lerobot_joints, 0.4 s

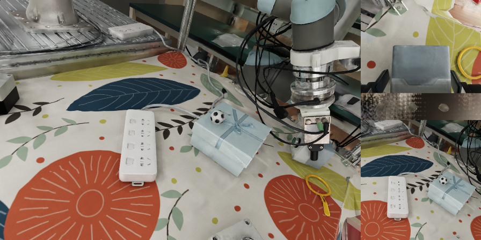R joints 6 -121 140 -100 -61 -111, 165 282 41, -21 45 -87, 91 41 0, 87. Camera 754 252 368, -65 -46 -61, -69 69 21
{"j1.pos": 5.8, "j2.pos": -120.8, "j3.pos": 139.9, "j4.pos": -99.5, "j5.pos": -60.5, "j6.pos": -110.6, "grip.pos": 79}

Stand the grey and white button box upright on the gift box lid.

{"j1.pos": 5.8, "j2.pos": -120.8, "j3.pos": 139.9, "j4.pos": -99.5, "j5.pos": -60.5, "j6.pos": -110.6, "grip.pos": 26}
